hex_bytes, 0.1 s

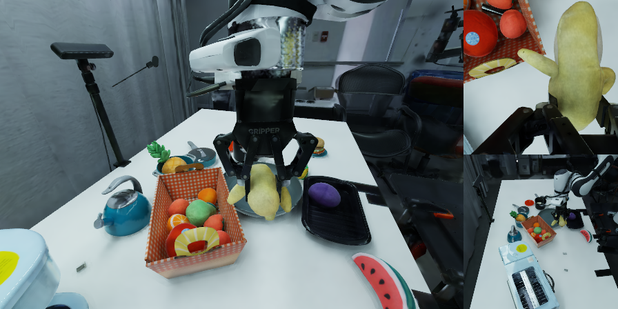R 46 204 234, 3 99 -17, 100 -5 -9, 40. Camera 427, 0 50 87, 100 0 0

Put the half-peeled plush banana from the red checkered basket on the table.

7C588F86E8077B27FCFF3
